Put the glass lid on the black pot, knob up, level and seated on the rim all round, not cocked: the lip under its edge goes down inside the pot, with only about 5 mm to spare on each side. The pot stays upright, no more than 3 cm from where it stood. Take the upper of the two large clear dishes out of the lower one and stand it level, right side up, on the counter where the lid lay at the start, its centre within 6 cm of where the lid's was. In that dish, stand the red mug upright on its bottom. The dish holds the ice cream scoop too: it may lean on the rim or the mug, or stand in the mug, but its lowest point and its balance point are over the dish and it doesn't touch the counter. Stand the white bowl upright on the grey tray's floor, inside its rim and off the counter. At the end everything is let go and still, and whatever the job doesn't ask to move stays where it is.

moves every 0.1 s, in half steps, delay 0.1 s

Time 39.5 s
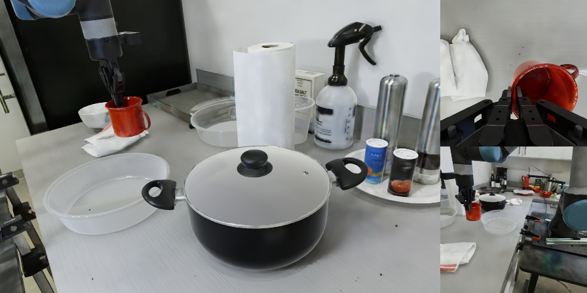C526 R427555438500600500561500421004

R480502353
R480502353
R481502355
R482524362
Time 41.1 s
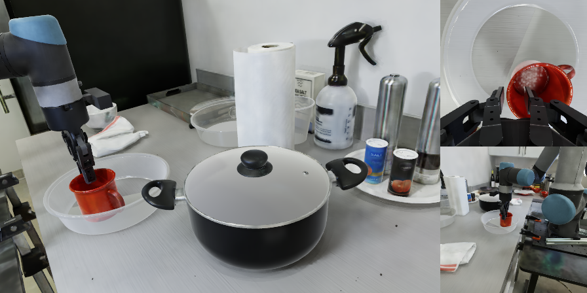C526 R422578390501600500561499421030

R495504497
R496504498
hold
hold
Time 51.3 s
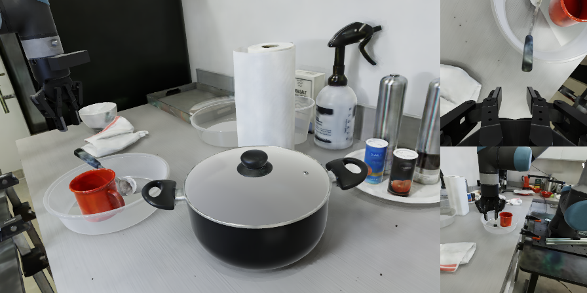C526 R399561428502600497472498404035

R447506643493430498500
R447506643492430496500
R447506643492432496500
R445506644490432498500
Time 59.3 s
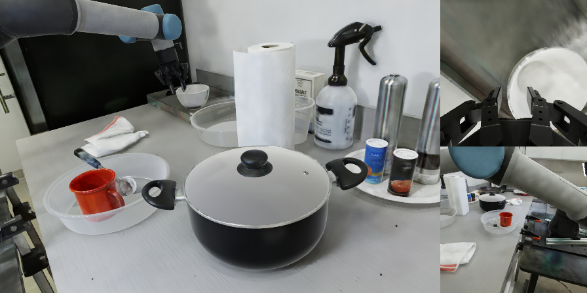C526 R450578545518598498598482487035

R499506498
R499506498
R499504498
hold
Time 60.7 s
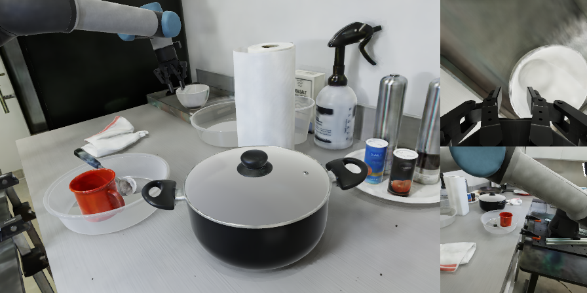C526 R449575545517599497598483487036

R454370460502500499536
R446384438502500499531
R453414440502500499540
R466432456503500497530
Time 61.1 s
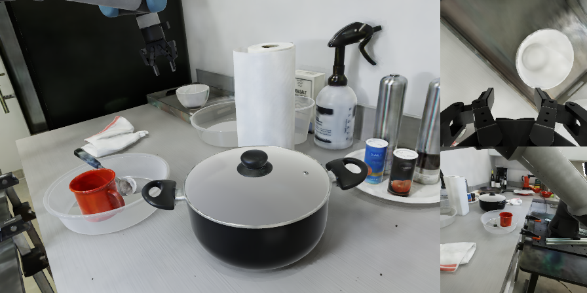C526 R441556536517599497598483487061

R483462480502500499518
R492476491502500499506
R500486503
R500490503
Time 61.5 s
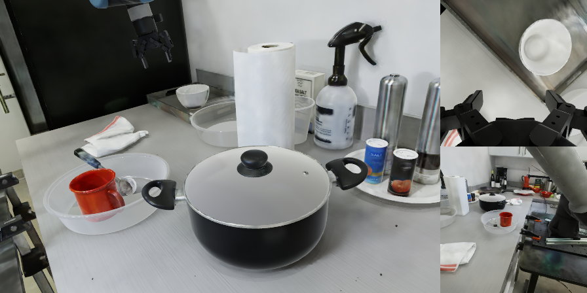C526 R438550532517599497598483487085

R500488503
R500488503
R498490501
R498492501
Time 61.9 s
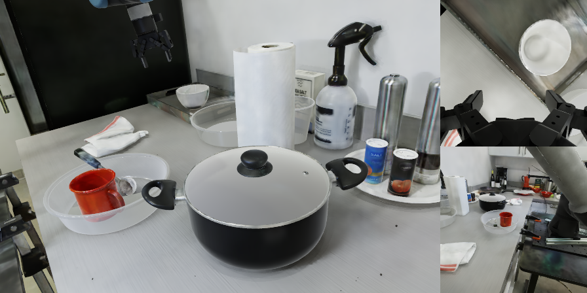C526 R438550532517598497598483487085

R500494500
hold
hold
hold
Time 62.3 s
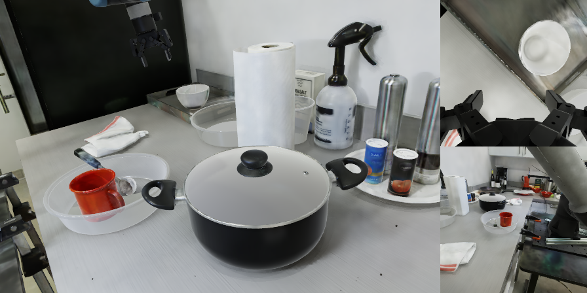C526 R438549532517598498598483487085

hold
hold
hold
hold
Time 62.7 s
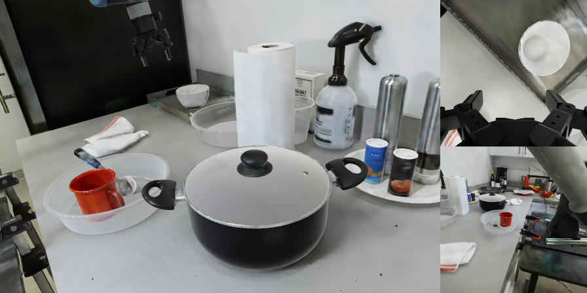C526 R438549532517598498598482487085

hold
hold
hold
hold
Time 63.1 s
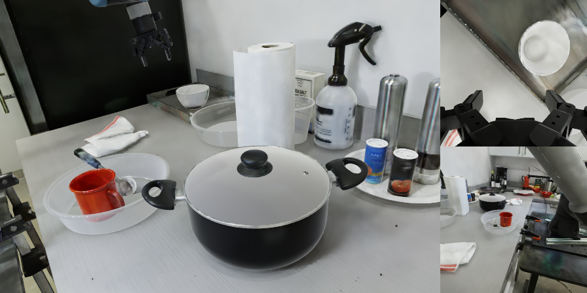C526 R438549532517598498598482487085

hold
hold
hold
hold
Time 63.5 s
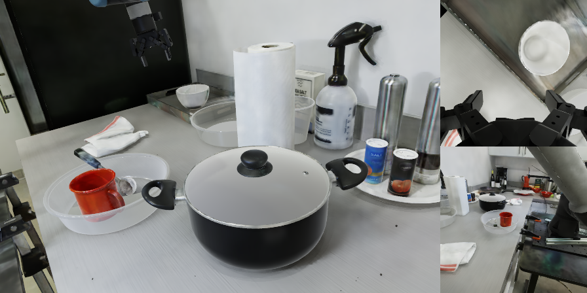C526 R438549532517598498598482487085

done
